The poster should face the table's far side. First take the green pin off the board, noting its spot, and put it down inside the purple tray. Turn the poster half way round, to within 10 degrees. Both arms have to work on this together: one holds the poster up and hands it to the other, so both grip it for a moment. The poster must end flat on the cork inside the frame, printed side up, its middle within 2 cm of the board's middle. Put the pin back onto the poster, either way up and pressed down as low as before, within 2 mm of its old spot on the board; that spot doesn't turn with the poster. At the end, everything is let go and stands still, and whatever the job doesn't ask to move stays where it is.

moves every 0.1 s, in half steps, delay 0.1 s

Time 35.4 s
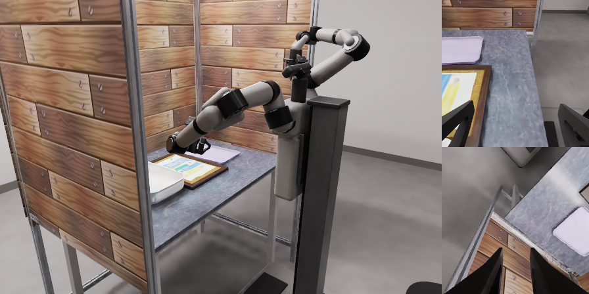C520 R588561656499600501401499489026e634519592 L482620589560532573578500437080e510556506

B519502500
B519502501
B519502501
B518503500
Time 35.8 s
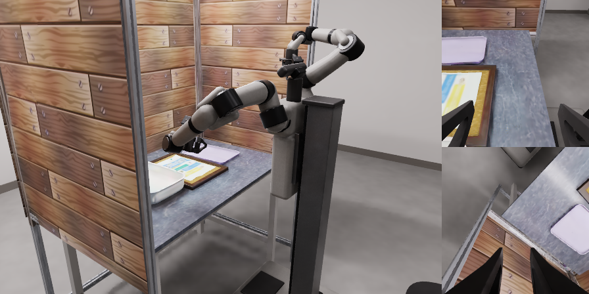C520 R584561659499600501401499489026e629519595 L478620591560532573578500437080e506556508

B518503500
B518503500
B519502500
B519502500
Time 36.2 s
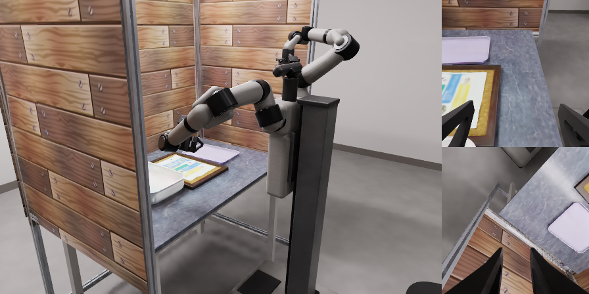C520 R580561662499600501401499489026e625519597 L474620594560532573578500437080e502556511

B519502500
B519503500
B519503500
B519503500
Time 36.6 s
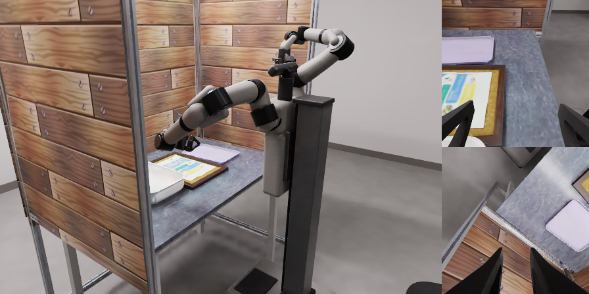C520 R576561665499600501401499489026e621519600 L470620597560532573578500437080e498556514

B519503500
B519502500
B519502500
B519502500
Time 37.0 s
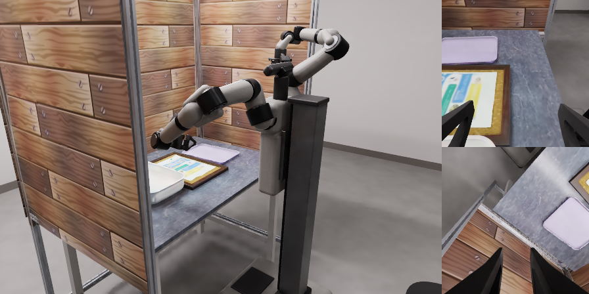C520 R572561667499600501401499489026e617519603 L466620600560532573578500437080e494556516

B519503500
B519503500
B518503500
B518503500
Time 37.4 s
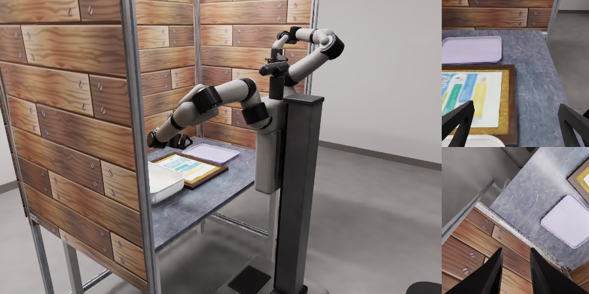C520 R568561670499600501401499489026e613519606 L461620602560532573578500437080e490556519

B518502500
B519502500
B519502500
B519503500
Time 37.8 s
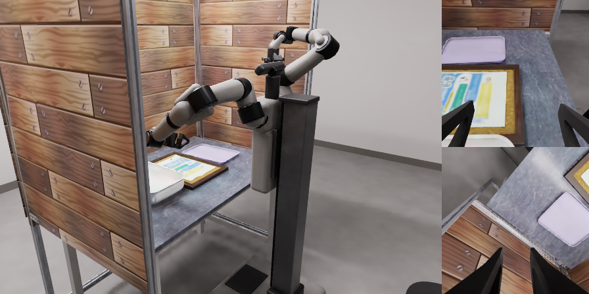C520 R564561673499600501401499489026e609519608 L458620605560532573578500437080e486556522

B519503500
B519503500
B519503500
B519502500
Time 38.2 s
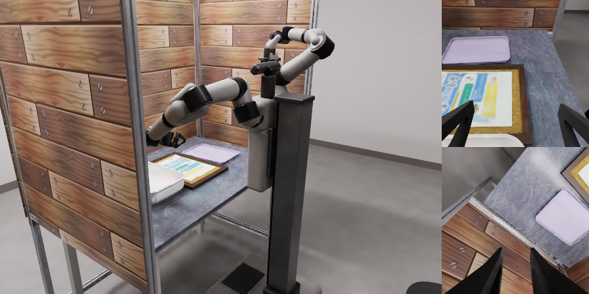C520 R560561676499600501401499489026e605519612 L453620608560532573578500437080e481556525

B519502500
B519502500
B519503500
B519503500
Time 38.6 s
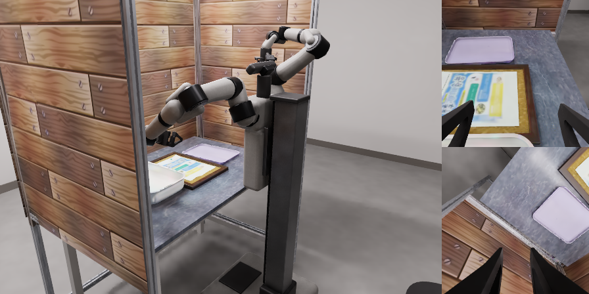C520 R556561678499600501401499489026e601519614 L449620611560532573578500437080e478556527

B518503500
B518503500
B518502500
B519502500
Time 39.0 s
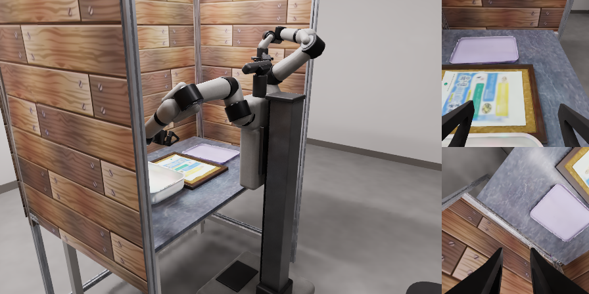C520 R552561681499600501401499489026e597519617 L445620613560532573578500437080e474556530

B519502500
B519503500
B519503500
B519503500
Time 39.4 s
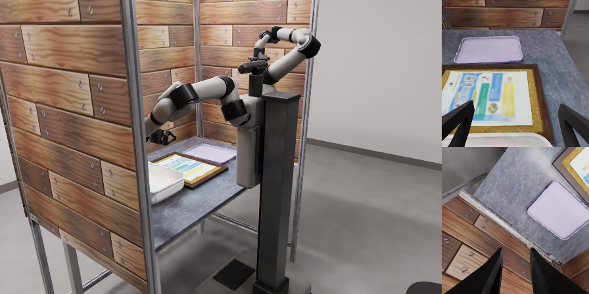C520 R548561684499600501401499489026e593519619 L441620616560532573578500437080e470556533

B514502500
B509502500
hold
hold
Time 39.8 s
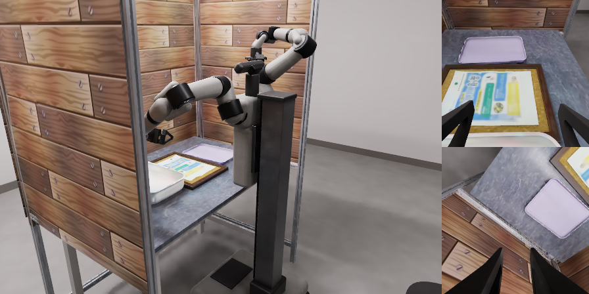C520 R545561686499600501401499489026e591519622 L438620618560532573578500437080e467556535

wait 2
R501498502e501498502
R499498506e506498508
R500500513498502501500e513500516
R501504520497504503500e519502526
R499502527497506505500e523504535
R496504534497506505500e525504544
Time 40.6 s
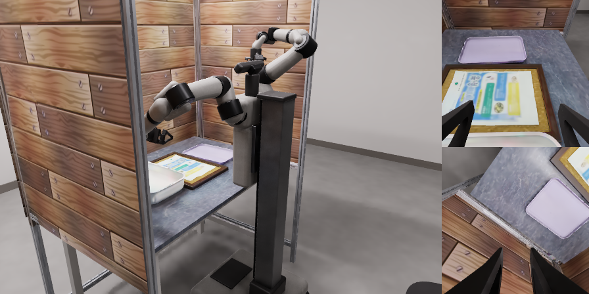C520 R545562688499600499400499491026e592519625 L438620618560532573578500437080e466556535

R493508539495508507500e527508553
R491512546493508508500e529510561
R487518551491508508500e528514570
R483524555491510508500e527518578
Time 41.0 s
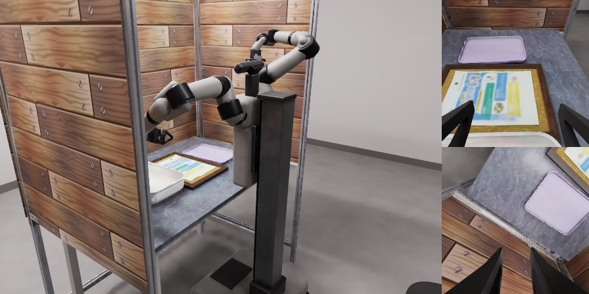C520 R544564696496600496400496498026e598522635 L438620618560532573578500437080e466556535

R476532560491512508500e524524584
R472536564489514506500e520528589
R467542568488514507500e515534596
R458552569487514506500e506540600
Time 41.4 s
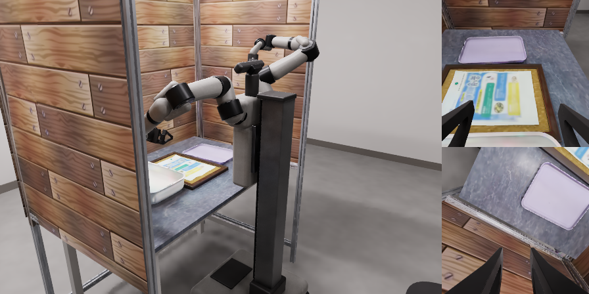C520 R541571709492599490401493508026e602527652 L438620618560532573578500437080e466556535

R450562569488514504500e498544602
R442570565487514503500e490550603
R435580563486516501500e480556603
R426586557486516501500e471560601
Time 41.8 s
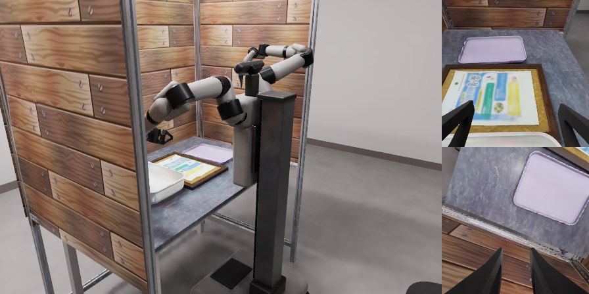C520 R532584723490598483402493521026e601536671 L438620618560532573578500437080e466556535

R418594551486516498500e460566597
R410600542487516497500e449568593
R399600530492514496500e440570585
R392598523493512495500e431570576
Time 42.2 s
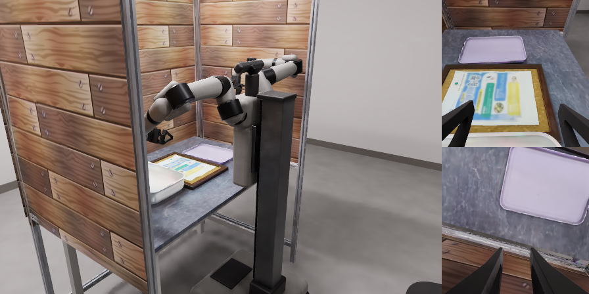C520 R517605733490596475406499534026e593550690 L438620618560532573577500437080e466556535

R393606514492514493500e422574568
R391612498492512491500e414574559
R382602485498510491500e407572547
R383600473501510492500e404568537
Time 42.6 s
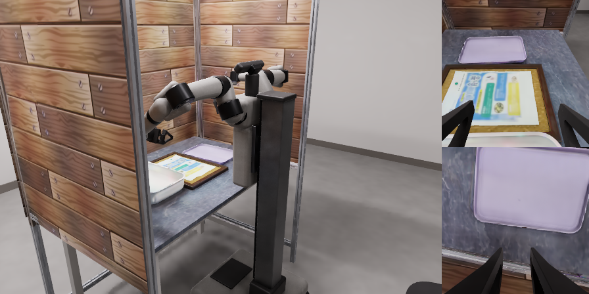C520 R496626736494596473410507544026e578564703 L438620618560532573577500437080e466556535

R385594462501508492500e401566524
R387586455504506492500e399562515
R389580448507506492500e399558505
R391574439508506494500e400552494
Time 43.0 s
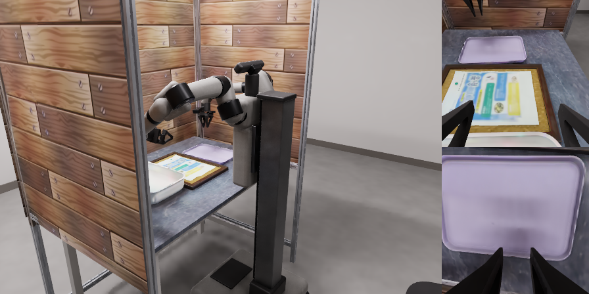C520 R472647728500597476415513551026e556578707 L438620618560532573577500437080e466556535

R395564433509504495500e402546487
R402552430512502496500e408542479
R407542429512502498500e413536472
R414534428513502500500e419530470
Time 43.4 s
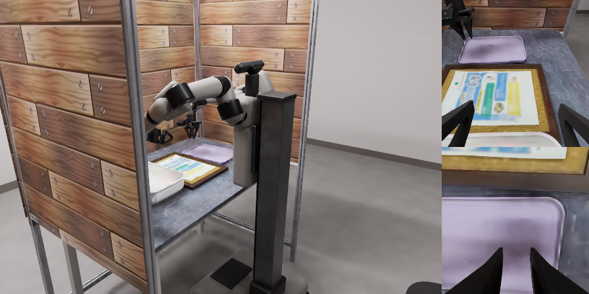C520 R453658715503599484417512555026e538587704 L438620618560532573577500437080e466556535

R422528432513502500500e427526467
R428518433513502503500e433520464
R436512436513502503500e441516465
R445508444511500504500e450512466
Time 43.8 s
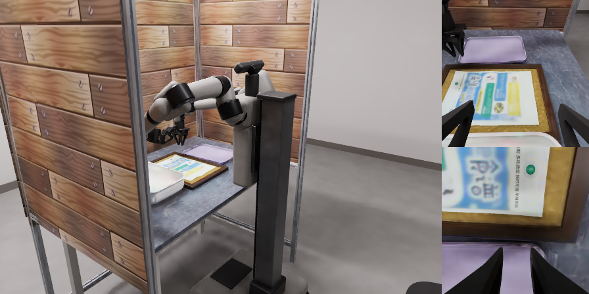C520 R441662704503600492418507557026e526591699 L438620618560532573577500437080e466556535

R453504451508500504500e456508468
R462502459508502504500e465506472
R468500467508502504500e471504477
R477500475507500502500e479504484
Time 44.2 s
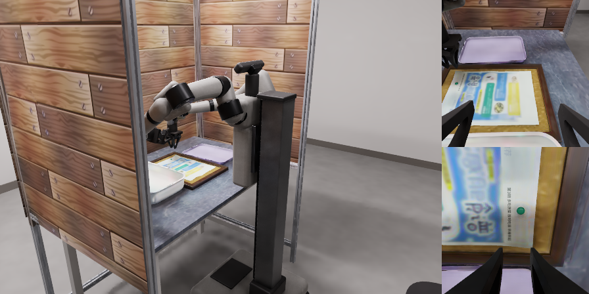C520 R431663693500600498419501558026e518593693 L438620618560532573577500437080e466556535

R488502489e488502489
R496502498e496500495
R501502504
hold
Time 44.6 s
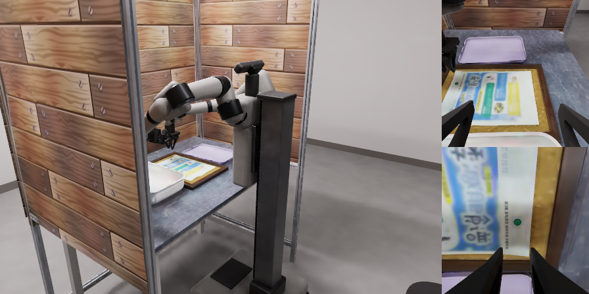C520 R430663692500600500419500558026e516593691 L438620618560532573577500437080e466556535

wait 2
R500506500
R500510500
R500512500
R498506501
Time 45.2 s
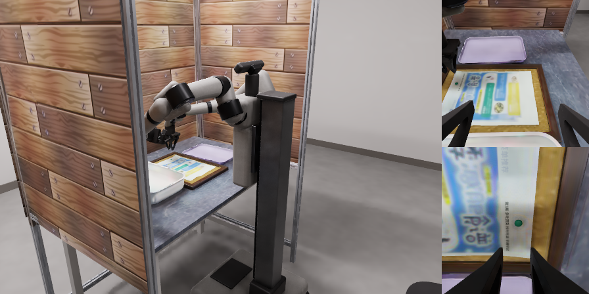C520 R430664692501600500419501559026e515594691 L438620618560532573577500437080e466556535

R497506500
R497506500
R497510500
R497508500
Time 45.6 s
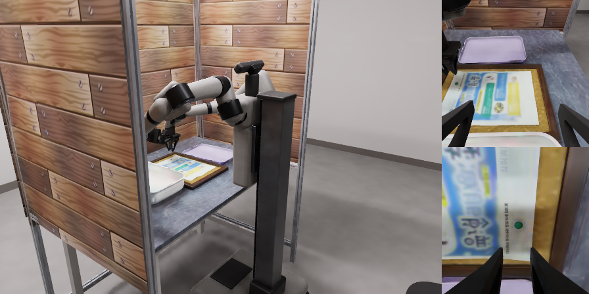C520 R430666692501600500419501559026e515595690 L438620618560532573577500437080e466556535

R496506498e495492497
R494506499e495490497
R496506498
R494500499
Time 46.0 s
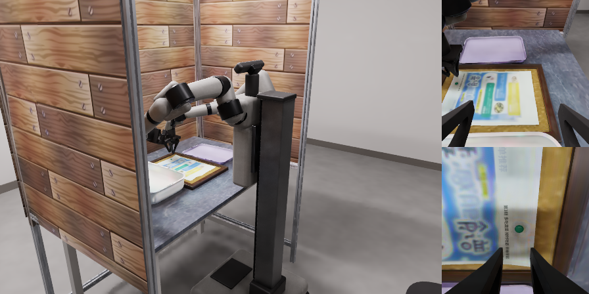C520 R430669692501600500420501559026e514595690 L438620618560532573577500437080e466556535

R495504497
R496506498
R496508498
R496506498
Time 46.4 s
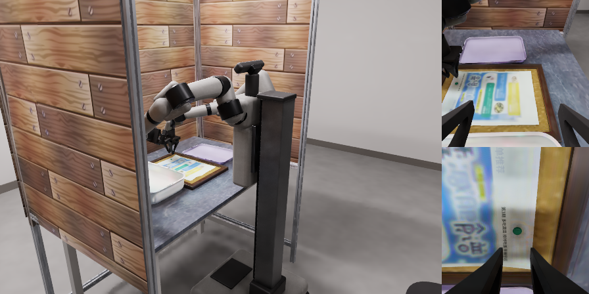C520 R430671692501600500419501559026e514596689 L438620618560532573577500437080e466556535

R497506500
R496506498
R494508499
R494506499
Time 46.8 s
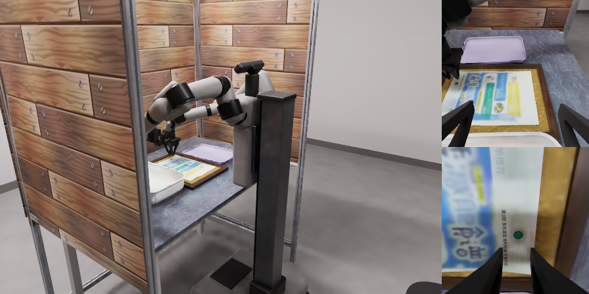C520 R430673692501600500419501559026e514597689 L438620618560532573577500437080e466556535

R496504498
R496504501
R496506501
R496508501
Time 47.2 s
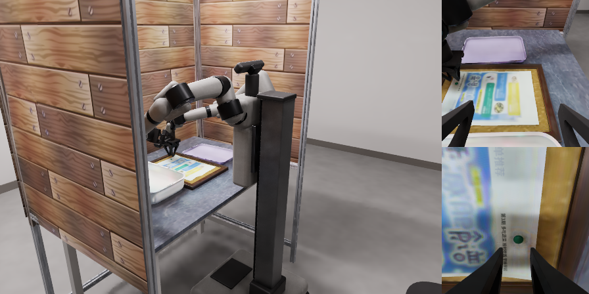C520 R430675692501600500419501559026e513598688 L438620618560532573577500437080e466556535

R494506499
R493506498
R494506499
R494506499
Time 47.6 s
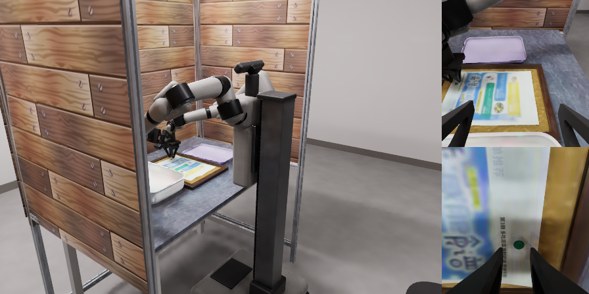C520 R430677692501600500419501559026e513599688 L438620618560532573577500437080e466556535

R496506501
R494506499
R493506501
R493502501
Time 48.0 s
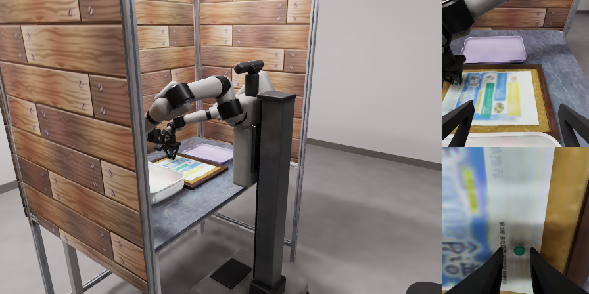C520 R430679692501600501419501559026e513600687 L438620618560532573577500437080e466556535

R494500499
R494500499
R496502501
R500500500500500500500
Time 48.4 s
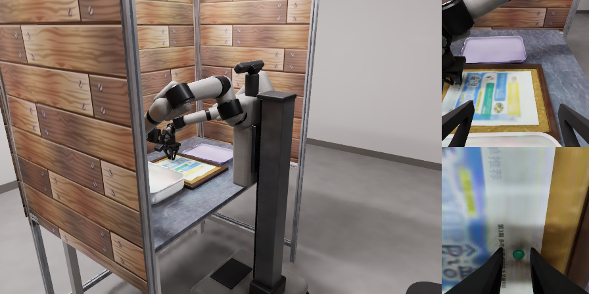C520 R430680692501600501419501559026e513600687 L438620618560532573577500437080e466556535

hold
hold
hold
R497498500498500501481
R496498501498498504481
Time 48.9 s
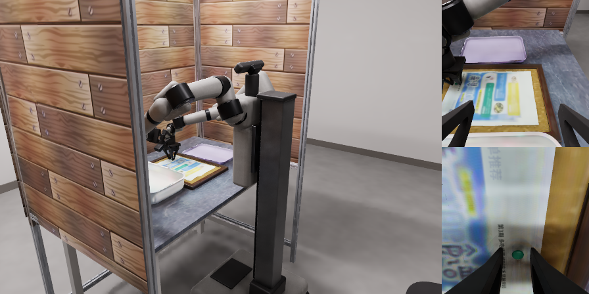C520 R430680692501600500419501559015e513600687 L438620618560532573577500437080e466556535

R498500501500500503492
hold
hold
hold
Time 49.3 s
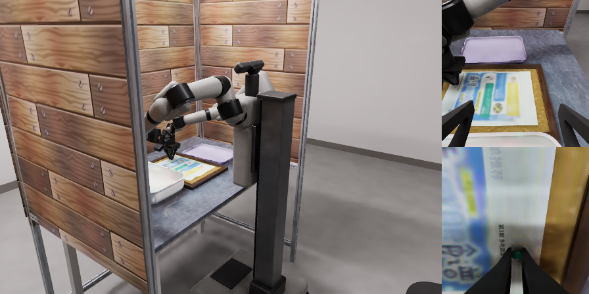C520 R429680692500600501419500559009e513600687 L438620618560532573577500437080e466556535

R501492502
R501484502
R498460501
R498440501
R510430512
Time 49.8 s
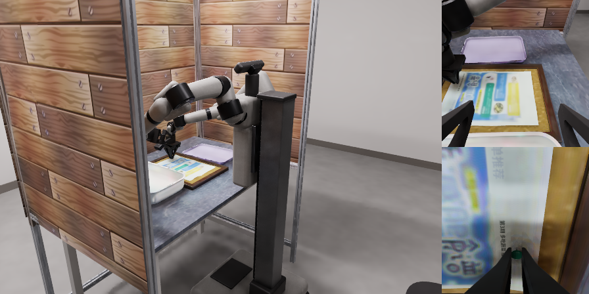C520 R430676692500600500419500559009e514599688 L438620618560532573577500437080e466556535

R529438526
R552470545
R562494555
R561504551
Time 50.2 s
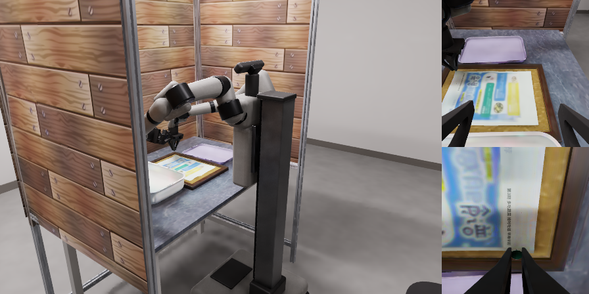C520 R435667697499600500419499558009e521594695 L438620618560532573578500437080e466556535

R559504548
R558502543
R556502545
R558504546
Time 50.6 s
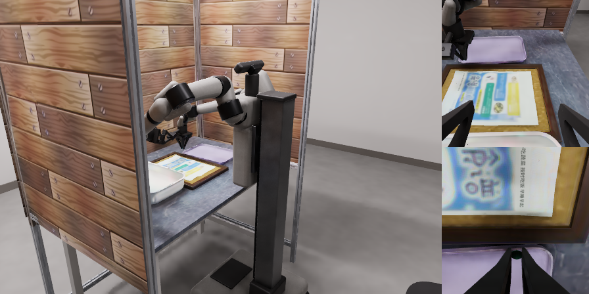C520 R447668706500600501419499559009e531592701 L438620618560532573578500437080e466556535

R559504545
R557502542
R556500545
R556500545
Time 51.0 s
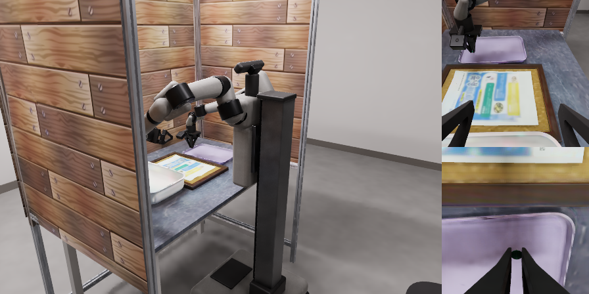C520 R458669715500600501419500559009e542590705 L438620618560532573578500437080e466556535

R554500544
R547510539
R535514531
R526518520
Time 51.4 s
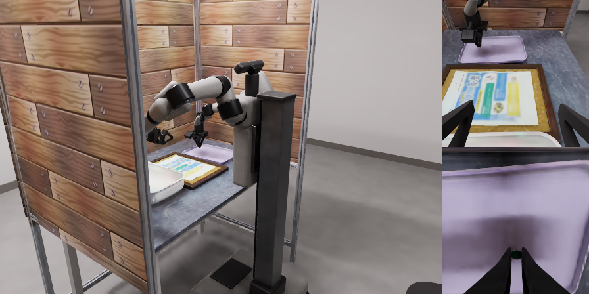C520 R470673724501600501419500559009e551589707 L438620618560532573578500437080e466556535

R517508515
R505510509
R499512506
R498514504
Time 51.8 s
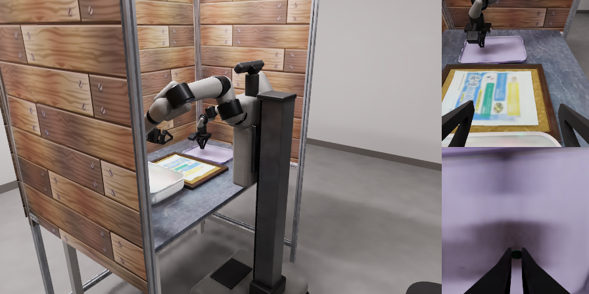C520 R473676725501600501419500559009e553590707 L438620618560532573578500437080e466556535

R494510499
R493506501
R493504503
R494504502
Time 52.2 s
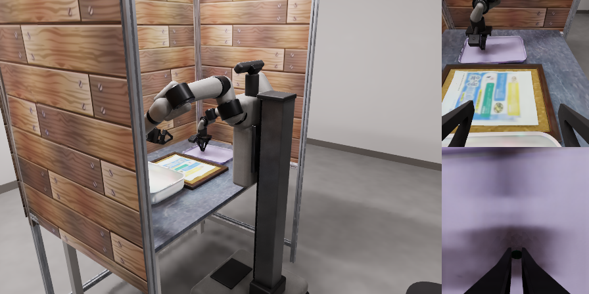C520 R473679725501600500419501559009e552591707 L438620618560532573578500437080e466556535

R493504503
R493504503
R494500502
R493494501
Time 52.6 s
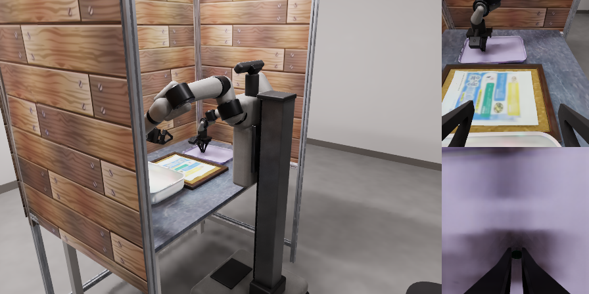C520 R473681725501600500419501559009e552593706 L438620618560532573578500437080e466556535

R491492502
R493492503
R493492503
R493492503
R494494502
R496496501
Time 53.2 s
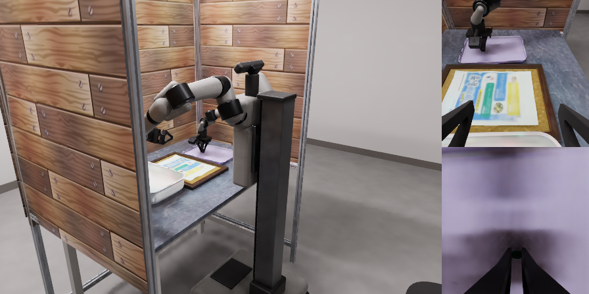C520 R473681725500600500419500559009e552593706 L438620618560532573578500437080e466556535

R498496501
R498496501
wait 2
R501502502
R500506500
R500508500
R500508497
R500506497
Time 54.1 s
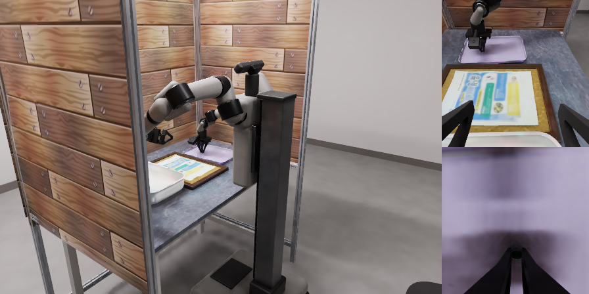C520 R472682726500600501419500559009e551593706 L438620618560532573578500437080e466556535

R500504500
R500504500
R502504499
R500500500
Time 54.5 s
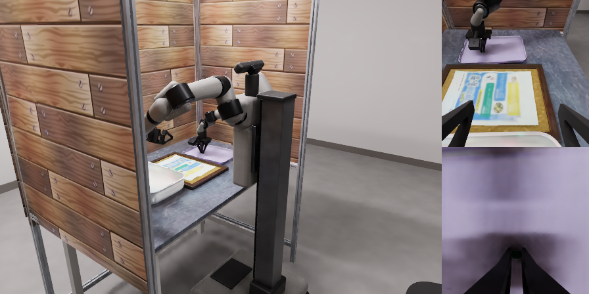C520 R472683726500600501419499559009e551594706 L438620618560532573578500437080e466556535

hold
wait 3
R502498499500500500521
R502498499499500498521
R502486499499500498514
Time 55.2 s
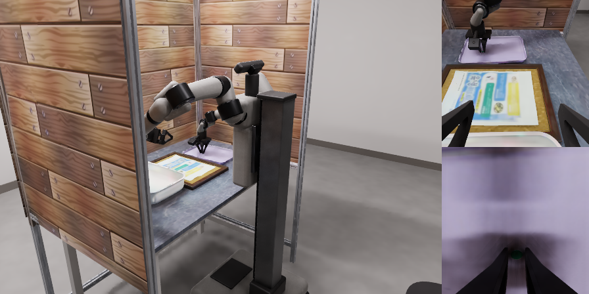C520 R472683726500600501419499559022e551594706 L438620618560532573578500437080e466556535

R500474500
R499446498
R497420497
R477430485
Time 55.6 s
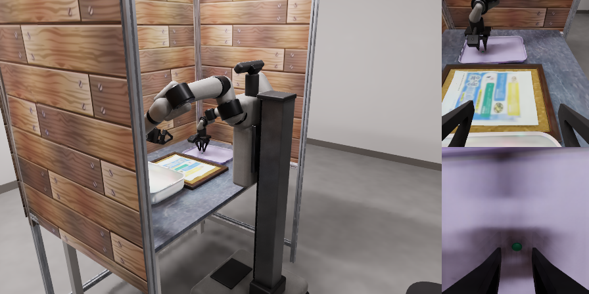C520 R471674725500600500419500558029e551591706 L438620618560532573578500437080e466556535

R461456470
R459476459
R452488454
R448494457
